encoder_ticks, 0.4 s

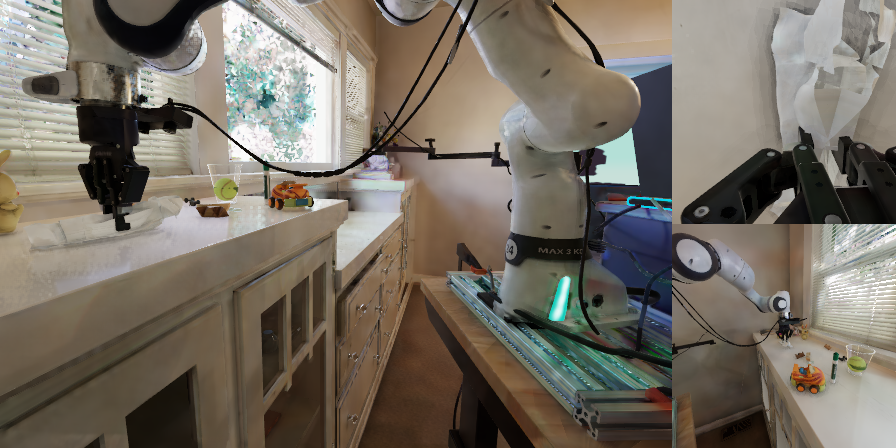R joints -2 31 9 -88 -6 122 -53, 703 63 24, 3 0 -100, -89 45 -3, 21. Camera 377 579 113, -2 -98 -17, -100 2 0
2024,2406,2149,1042,1976,3435,1439,21

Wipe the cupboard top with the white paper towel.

2021,2339,2150,919,1975,3497,1444,0
